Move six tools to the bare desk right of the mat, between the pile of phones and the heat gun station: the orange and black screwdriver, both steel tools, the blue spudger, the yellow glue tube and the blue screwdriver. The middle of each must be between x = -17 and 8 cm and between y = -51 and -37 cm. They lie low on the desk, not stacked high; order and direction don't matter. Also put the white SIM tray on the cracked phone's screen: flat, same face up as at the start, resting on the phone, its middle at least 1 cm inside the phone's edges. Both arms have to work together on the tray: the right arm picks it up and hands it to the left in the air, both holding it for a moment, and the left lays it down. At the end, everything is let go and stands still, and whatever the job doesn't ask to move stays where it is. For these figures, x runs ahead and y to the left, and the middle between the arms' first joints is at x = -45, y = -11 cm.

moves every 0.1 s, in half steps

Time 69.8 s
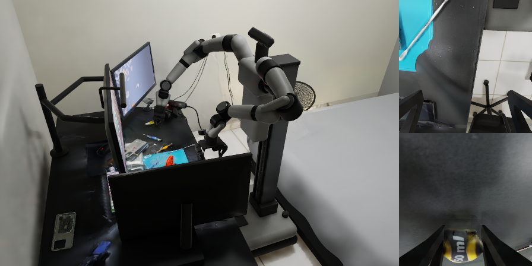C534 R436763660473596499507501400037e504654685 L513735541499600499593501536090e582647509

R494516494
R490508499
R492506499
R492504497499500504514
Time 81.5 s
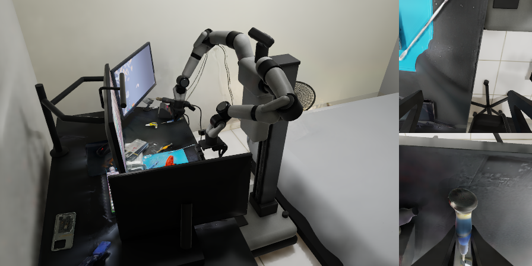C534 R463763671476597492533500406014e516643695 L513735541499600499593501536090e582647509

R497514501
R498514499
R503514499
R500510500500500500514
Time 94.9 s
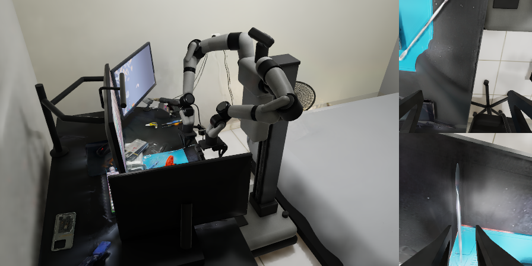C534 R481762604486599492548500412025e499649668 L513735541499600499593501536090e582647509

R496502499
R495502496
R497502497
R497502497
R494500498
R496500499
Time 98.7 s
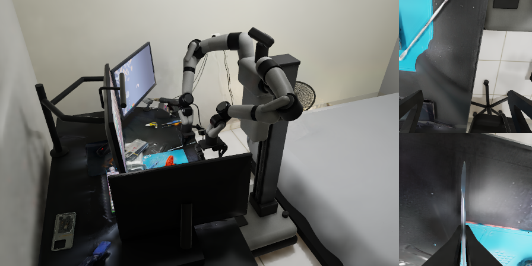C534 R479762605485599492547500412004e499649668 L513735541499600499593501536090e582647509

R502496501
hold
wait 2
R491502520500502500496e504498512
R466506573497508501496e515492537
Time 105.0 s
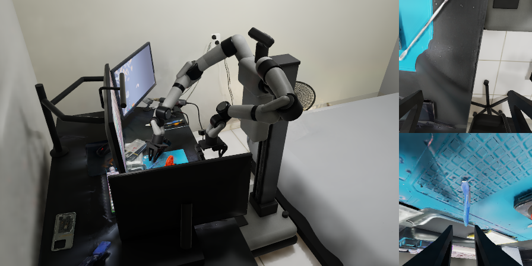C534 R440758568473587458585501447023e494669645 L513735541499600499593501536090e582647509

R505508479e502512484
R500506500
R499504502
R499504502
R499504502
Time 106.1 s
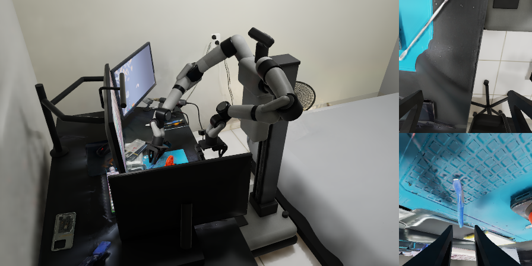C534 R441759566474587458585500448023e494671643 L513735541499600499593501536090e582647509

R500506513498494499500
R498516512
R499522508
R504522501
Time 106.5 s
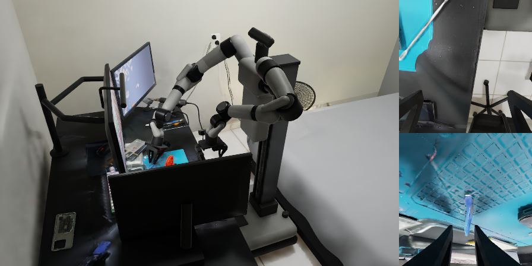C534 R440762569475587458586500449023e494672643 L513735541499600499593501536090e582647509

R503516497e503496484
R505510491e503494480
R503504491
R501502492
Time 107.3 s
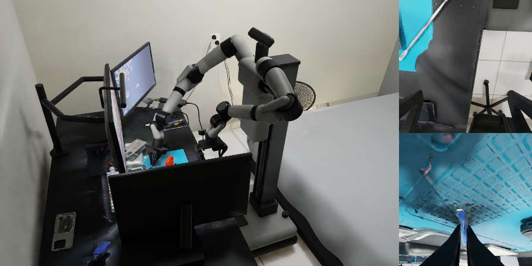C534 R440765568475587457587500450006e495672641 L513735541499600499593501536090e582647509

R503502499500500500494
R503502499500500500494
R503490499
R503478499
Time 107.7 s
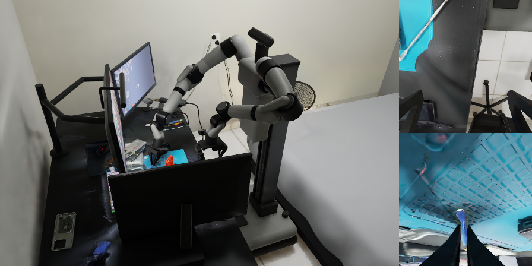C534 R442764567476587457587499451006e495671641 L513735541499600499593501536090e582647509

R501468496
R488462504
R488470509
R494484506
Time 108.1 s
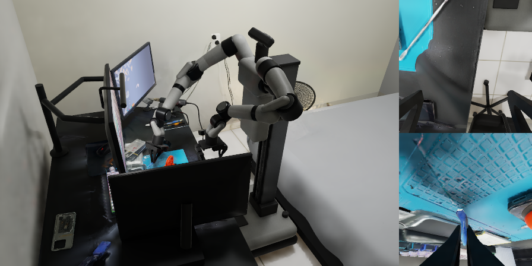C534 R442759567476587456587499451006e494668643 L513735541499600499593501536090e582647509

R496494505
R496496505
R497496503
R497496501
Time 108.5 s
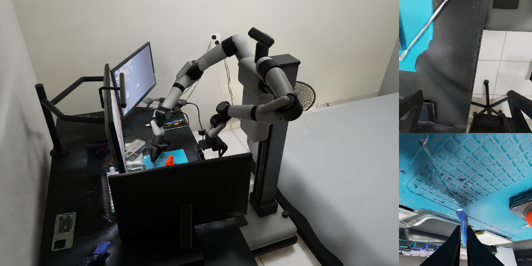C534 R441759567476587457587500451006e494668643 L513735541499600499593501536090e582647509

hold
hold
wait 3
R493500514500504500494e499498510
R477502553500514500494e498492535
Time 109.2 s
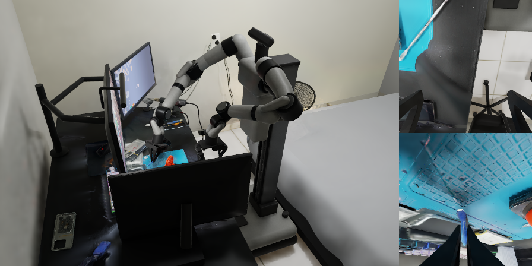C534 R441758569475587457586499449006e494667646 L513735541499600499593501536090e582647509

R456502612499528502494e499480570
R439498667499542504494e505468601
R435490704501554503494e514458617
R444482720501560503494e526452619
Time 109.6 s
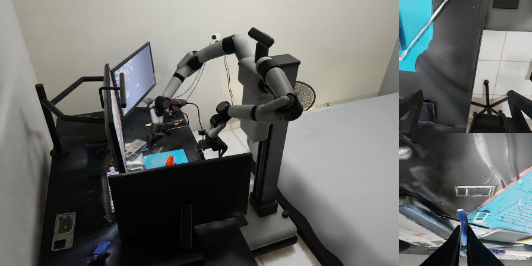C534 R432758602463587467566499425006e496661664 L513735541499600499593501536090e582647509

R466476713501558503494e537448613
R485474694501554503494e542450597
R492476654499546502494e538458573
R497480594499530502494e527474543
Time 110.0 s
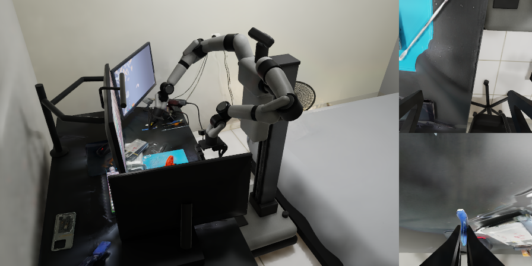C534 R430754639454587483535500406006e503652682 L513735541499600499593501536090e582647509

R496488528499510502494e509490516
R498494495
R497498490
R496498492
R496498492
R496498492
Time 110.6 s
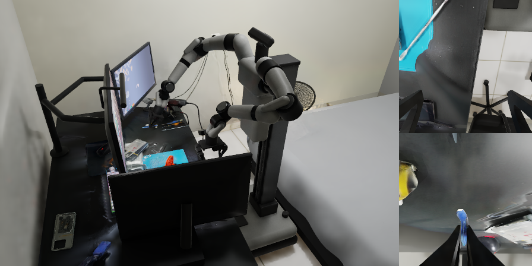C534 R430754641454587485533501406006e504651684 L513735541499600499593501536090e582647509

R496498494
R497498497
hold
hold
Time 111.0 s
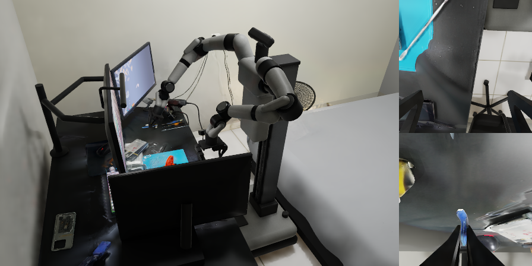C534 R429753640454587484533500406006e504651683 L513735541499600499593501536090e582647509

hold
R498510499
R498522499
R502532501
R508538503
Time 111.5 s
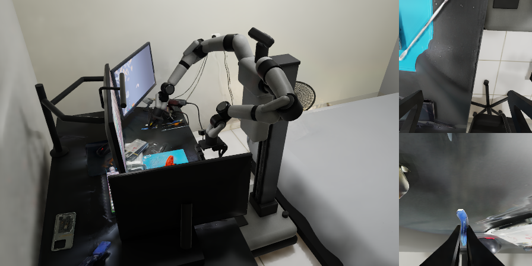C534 R429757640453587485533501405006e503653682 L513735541499600499593501536090e582647509

R504534499
R503530499
R503526497
R504524499
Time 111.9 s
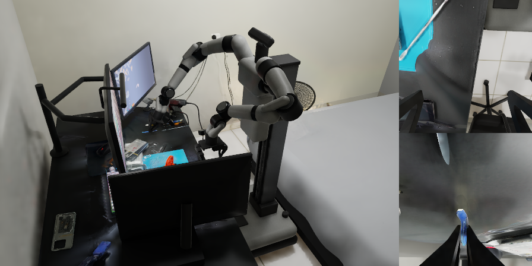C534 R429762640453587485533501405006e502657681 L513735541499600499593501536090e582647509

R503518499
R500514500
R501510498
R503510499
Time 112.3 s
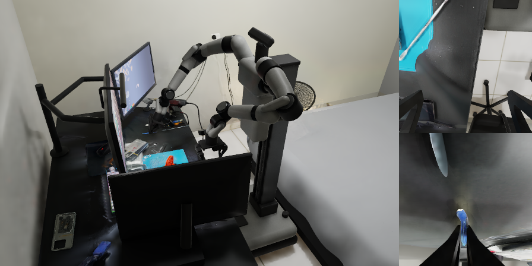C534 R429764640453587484533501405006e502659680 L513735541499600499593501536090e582647509

R504508501500500500514
R502504501500500500512
R502504501500500500509
R503504503
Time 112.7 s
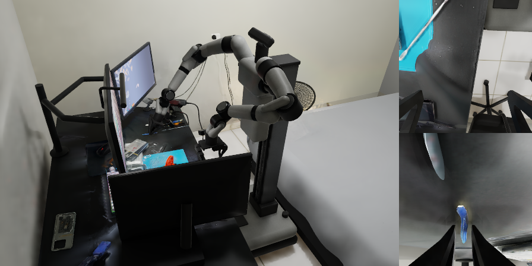C534 R429765640453587484532501405017e502659680 L513735541499600499593501536090e582647509

R503502503
hold
R502490501
R502478501
R502478501
R498474506501502498522
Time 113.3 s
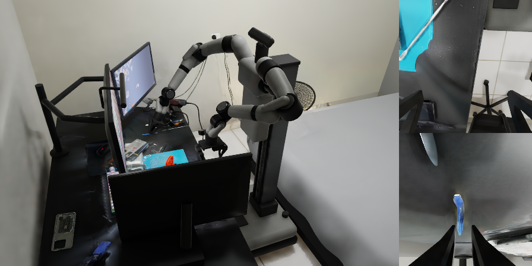C534 R429762638452586483533500406022e502657681 L513735541499600499593501536090e582647509

R502474505501502498522
R503472503501500498512
R502484507
R502494507
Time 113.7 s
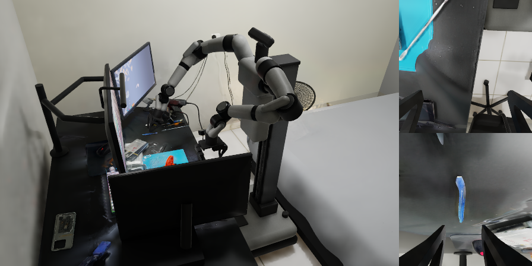C534 R428758638453586483534500406038e503655682 L513735541499600499593501536090e582647509

R505500504
R505502504
R505502504
R505502504
hold
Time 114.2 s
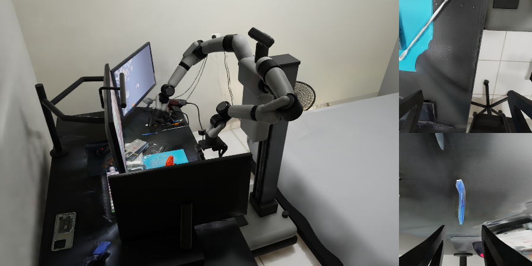C534 R429758639453587483533499406038e503655682 L513735541499600499593501536090e582647509

hold
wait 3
R501500468500496500500e493508489
R502500386501484498500e477526462
R505494292498470499500e461550429
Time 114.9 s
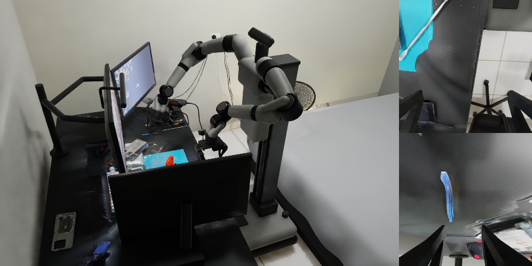C534 R429758635454588485535502406038e502655680 L513735541499600499593501536090e582647509

R521484230496462501500e457562404
R540484260496466499500e469560408
R533488346498478499500e484542437
R515498440499492502500e495518473
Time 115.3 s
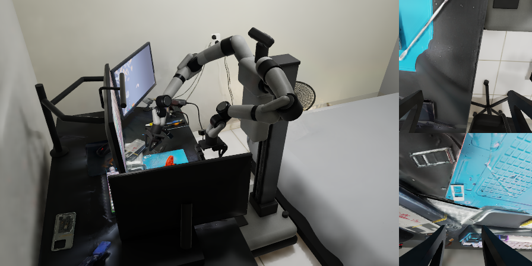C534 R434752586459587471556499417038e495666663 L513735541499600499593501536090e582647509

R497508501
R494508511
R492502504
R496502501
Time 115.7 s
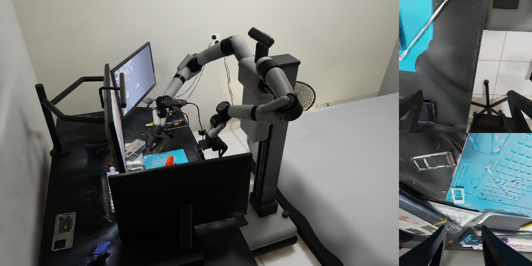C534 R434753586459587472556500417038e495666663 L513735541499600499593501536090e582647509

R496502501
R496502501
hold
hold
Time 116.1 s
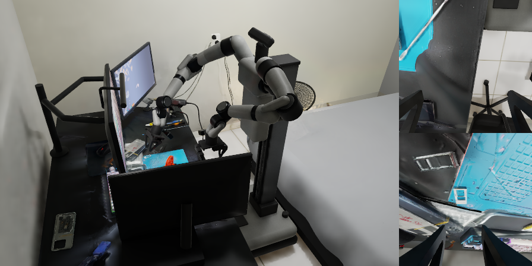C534 R434754587459587472556500417038e495666663 L513735541499600499593501536090e582647509

hold
hold
R500510500
R499522502500498500500
R501532504
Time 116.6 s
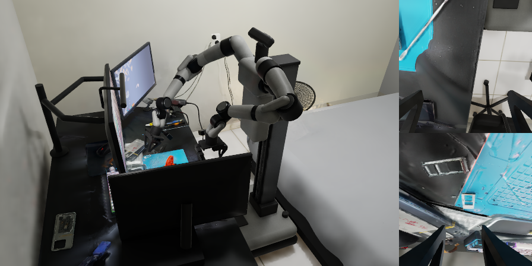C534 R432756589457587474555502417038e495668662 L513735541499600499593501536090e582647509

R503528497497496497500
R505522493497496497500
R502518494
R501516492
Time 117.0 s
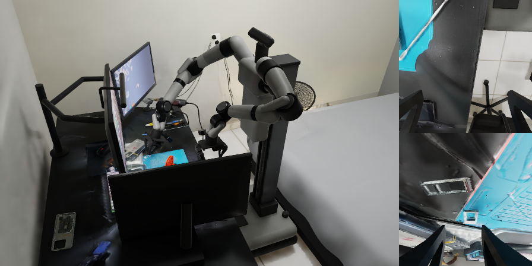C534 R432761590458587474556502417038e495670661 L513735541499600499593501536090e582647509

R503512492
R503510492
R502506494
R502508494
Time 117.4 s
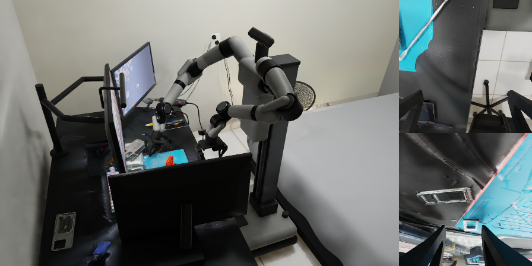C534 R432764590458587473556502417038e495672660 L513735541499600499593501536090e582647509

R503510492
R503506492
R503502491
R505504493
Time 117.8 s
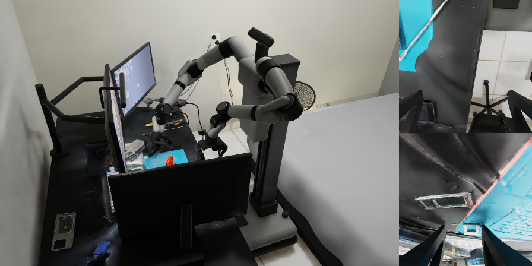C534 R432765590458587473556502417038e495673659 L513735541499600499593501536090e582647509

R505506493
R506506494
R506506494
R506508494
R506508494499496497495
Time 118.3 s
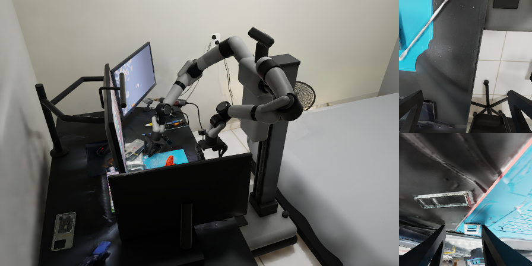C534 R431765589458587473556501417037e495673659 L513735541499600499593501536090e582647509

R508508494499496497495
R508506496499498497492
R507506498499500497492
R506506500501500498492
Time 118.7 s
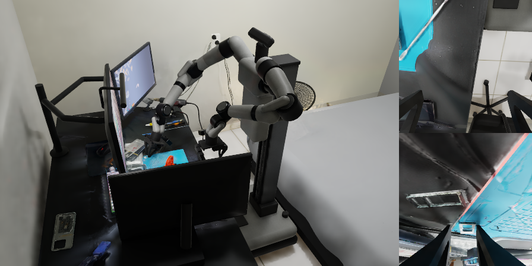C534 R432765588459586472557500418025e495673659 L513735541499600499593501536090e582647509

R505506504501500498492
R503506503501500498492
R503504503501500498492
R502504505500500500492
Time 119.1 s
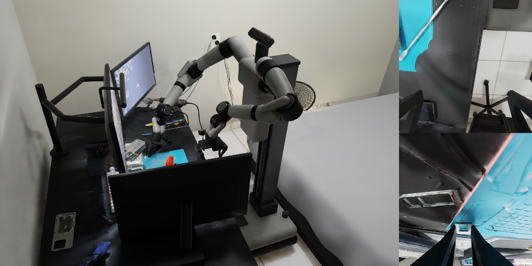C534 R432765587459586471558500418015e495673658 L513735541499600499593501536090e582647509

R500504506500500500493
R503504503501500498495
R502504505503500499495
R501492504500500500506
